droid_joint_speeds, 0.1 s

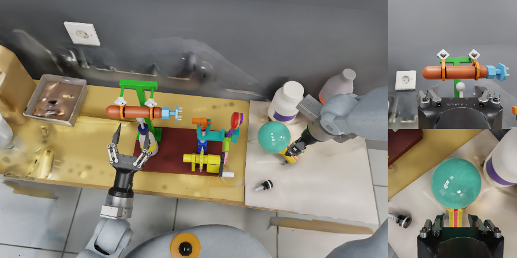R joints -114 -44 25 101 102 -19 -12, 403 -406 73, 13 10 -99, 52 -85 -2, 49. L joints 70 -59 5 -100 -14 -32 -16, 511 71 230, 86 -37 35, -38 -92 -4, 77. Camera 84 -4 991, 45 -10 -89, -23 -97 0

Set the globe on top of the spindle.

[-0.08, 0.00, 0.04, -0.02, 0.00, 0.01, 0.02, 0.52, 0.00, 0.00, 0.00, 0.00, 0.00, 0.00, 0.00, 0.24]
